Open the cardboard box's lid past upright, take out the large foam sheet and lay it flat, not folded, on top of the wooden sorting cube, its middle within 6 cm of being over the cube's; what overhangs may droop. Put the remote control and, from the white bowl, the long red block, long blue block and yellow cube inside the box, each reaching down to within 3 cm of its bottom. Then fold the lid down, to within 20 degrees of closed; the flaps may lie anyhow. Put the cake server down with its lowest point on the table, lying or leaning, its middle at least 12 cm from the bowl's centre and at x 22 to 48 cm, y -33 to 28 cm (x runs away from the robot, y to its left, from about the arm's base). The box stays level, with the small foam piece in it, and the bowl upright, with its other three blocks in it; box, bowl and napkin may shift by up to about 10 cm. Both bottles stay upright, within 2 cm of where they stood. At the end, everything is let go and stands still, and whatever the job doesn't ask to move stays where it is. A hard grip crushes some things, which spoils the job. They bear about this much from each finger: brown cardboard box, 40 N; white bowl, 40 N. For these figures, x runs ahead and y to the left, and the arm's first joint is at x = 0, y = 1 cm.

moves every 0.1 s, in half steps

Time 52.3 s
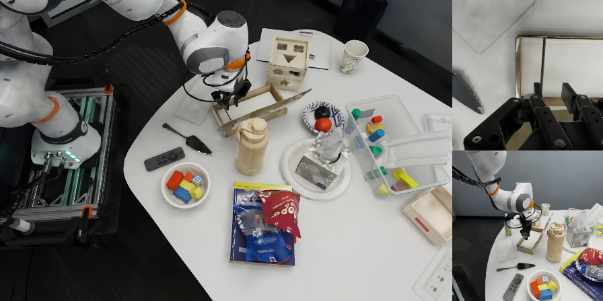C562 R501708402501600501590499544031e417566373

R502514506
R504512506
R504512506
R504510506
R504508506
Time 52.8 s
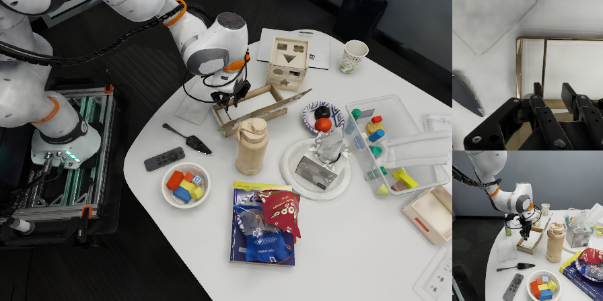C562 R501709403500600501590499544031e418566374

R506504504
R508500503
R506498502
hold
hold
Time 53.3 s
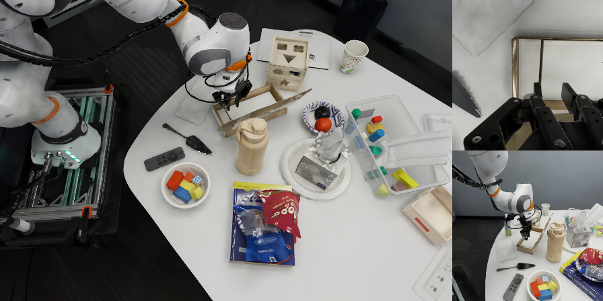C562 R502710403501600501590499544031e419567374

hold
hold
R496500498
R496500498
R496500498
R496500498
R496500498
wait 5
R500526500
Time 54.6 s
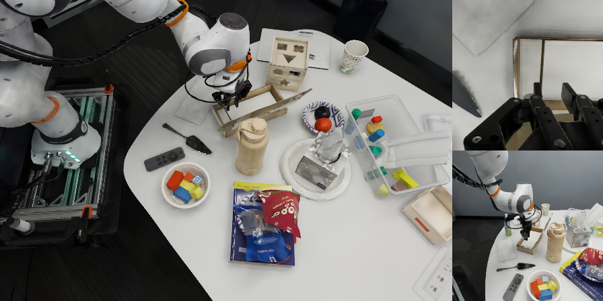C562 R502710403500600501590500544031e419567374

R500550500
R502558500498502500500
R508564501
R512558503
R516550505
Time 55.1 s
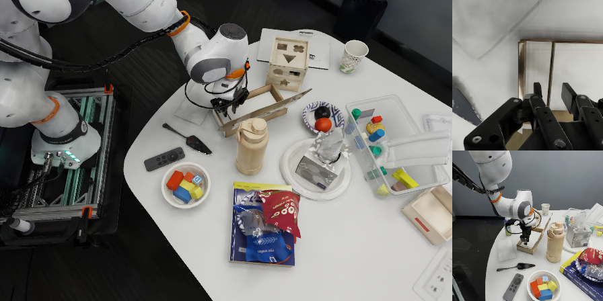C562 R500719402498600499590502544031e424571374

R518542505
R518536505
R518526505
R518522505
R516520505
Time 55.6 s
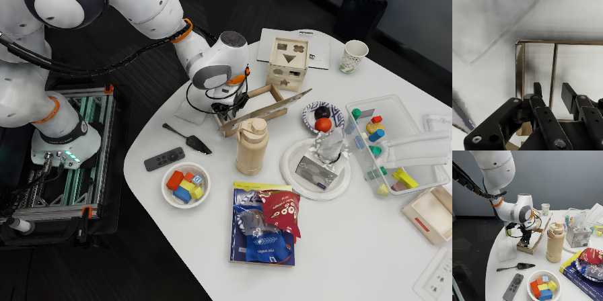C562 R500724402498600499590503544031e427574375

R516522505
R516524505
R516520505
R516514505502502496478
R514508505502502496478
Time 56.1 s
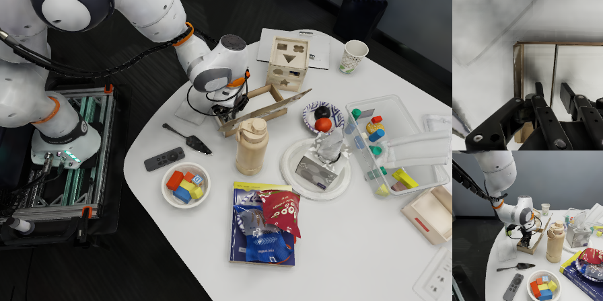C562 R500727402497600499590503544023e429575375

R514504505502502496473
R514504505502500494482
R512504505502500496492
R510504503502500496493
R508504503502500498493
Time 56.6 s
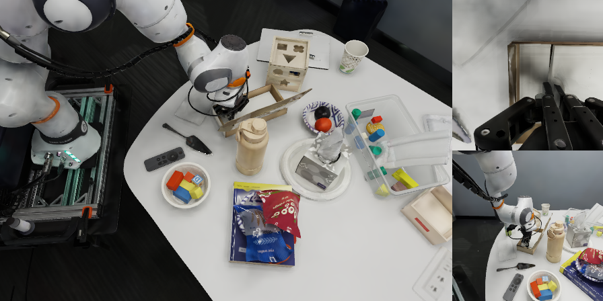C562 R502727403499600499590501544007e429576376

R506502502500500498493
hold
hold
hold
hold
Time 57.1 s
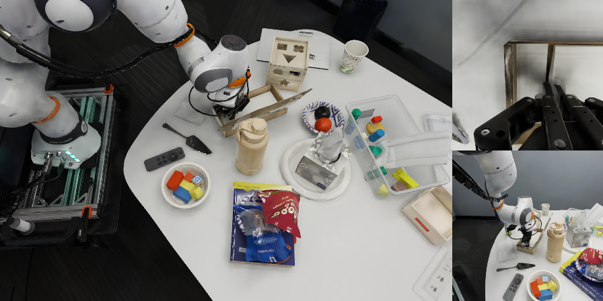C562 R502727403500600499590500544007e429576376

R504474502
R508448503
R512420507
R508398507
R507378512
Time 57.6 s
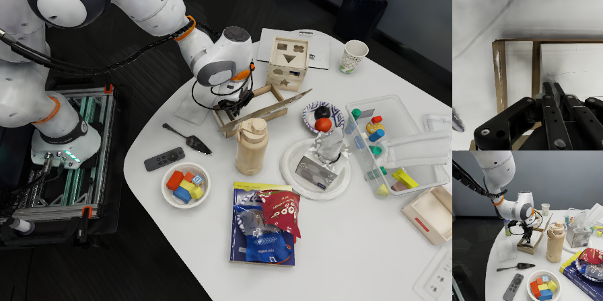C562 R507719404502600499590498543007e427573376

R507368516
R509358519502500506493
R512352523502498506493
R514350525503498508493
R514350527503496508493
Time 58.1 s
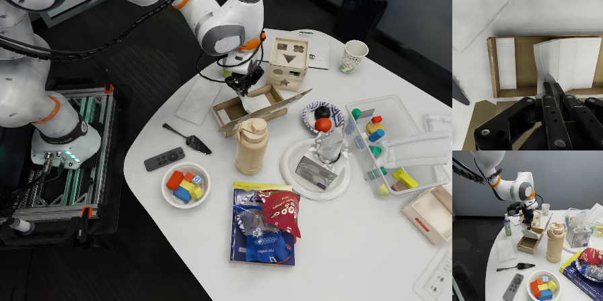C562 R513695409503600498591498542007e417566376

R513354539503502508494
R511360551505508508494
R506370568505516508494
R503376582505524508494
R494414565503520508494
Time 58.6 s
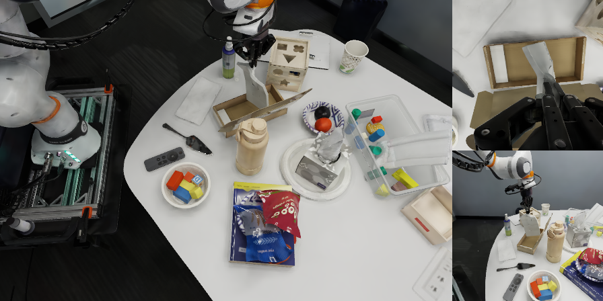C562 R518673417503600499593498536007e412563377

R487448541503512508494
R483478517503506508494
R482492503503504508494
R482496501503502508494
R482494501503502508494
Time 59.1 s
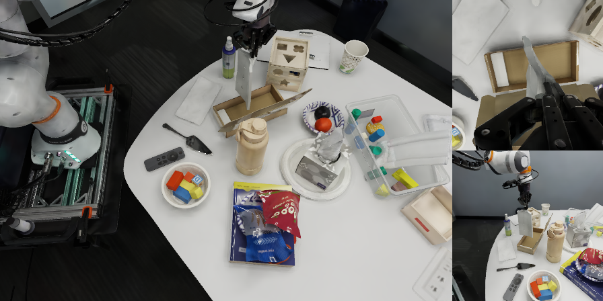C562 R518667422502600498595499530007e412563379

R486494503502500506494
R492492503
R494494500
R496496500
R496496500
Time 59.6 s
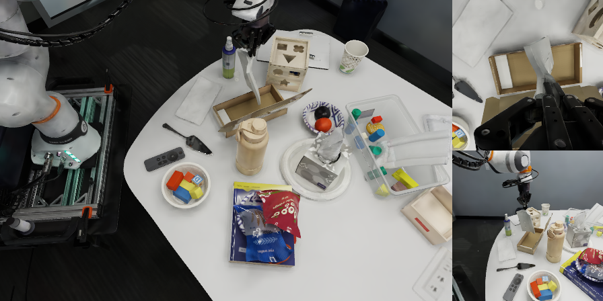C562 R517667422500600499596500529007e412563378

R498498498
hold
hold
hold
hold
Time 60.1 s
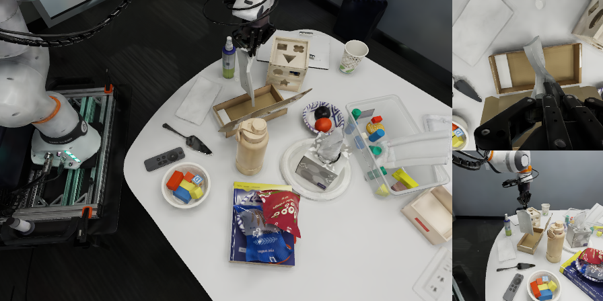C562 R517667422500600499595500531007e412563378

hold
hold
hold
hold
hold
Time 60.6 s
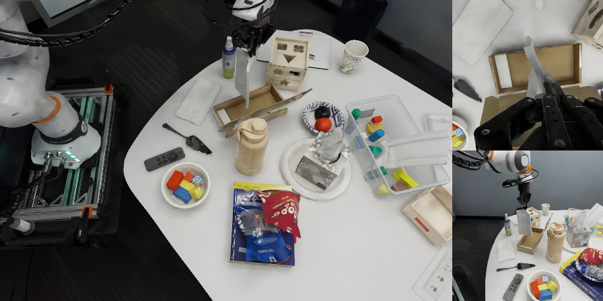C562 R517667422500600499595500531007e412563378

hold
hold
hold
hold
hold
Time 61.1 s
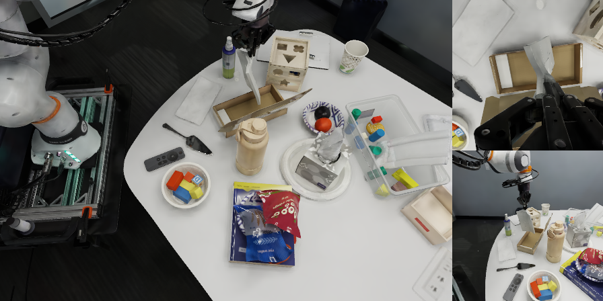C562 R517667422500600499595501531006e412563378

hold
hold
hold
hold
hold
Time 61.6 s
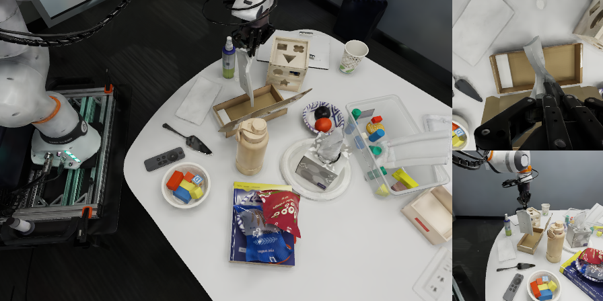C562 R516667422500600499595501531006e411563378

hold
hold
hold
hold
hold
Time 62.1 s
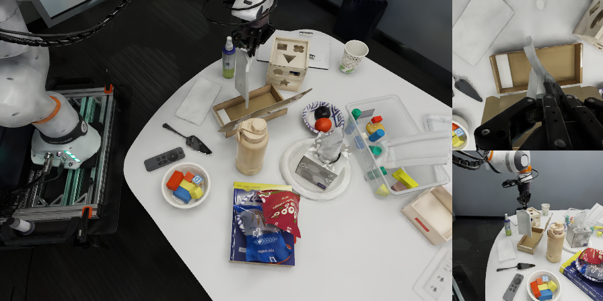C562 R516667422500600499595501531006e411563378

hold
hold
hold
hold
hold
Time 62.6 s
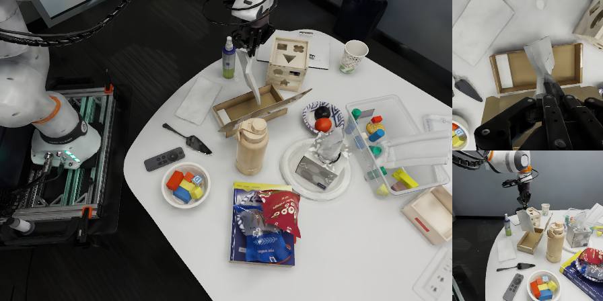C562 R516667422500600499595501531006e411563378

hold
hold
hold
hold
hold
